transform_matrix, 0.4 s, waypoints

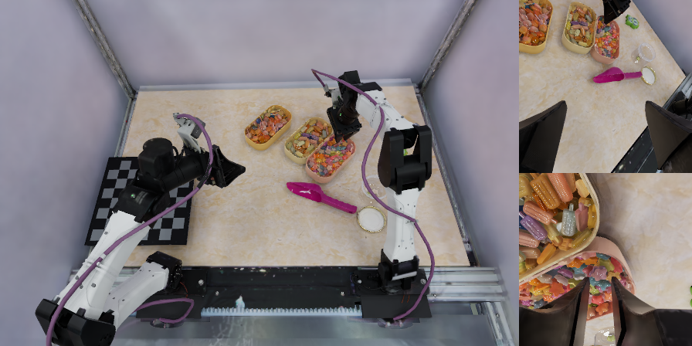R 466 -220 64, 28 9 -96, 31 -95 0, 24. L 240 125 273, 63 -72 -29, -57 -68 47, 86. Camera -171 20 953, 49 3 -87, 1 -100 -4
right matrix: 0.908 0.311 0.282 0.466 0.298 -0.951 0.088 -0.220 0.296 0.004 -0.955 0.064; gripper: 0.024
left matrix: 0.534 -0.567 0.627 0.240 0.130 -0.678 -0.723 0.125 0.835 0.468 -0.288 0.273; gripper: 0.086

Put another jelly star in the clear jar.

right matrix: 0.909 0.310 0.280 0.465 0.295 -0.951 0.094 -0.219 0.295 -0.002 -0.956 0.051; gripper: 0.023
left matrix: 0.533 -0.568 0.627 0.240 0.130 -0.678 -0.724 0.125 0.836 0.468 -0.287 0.274
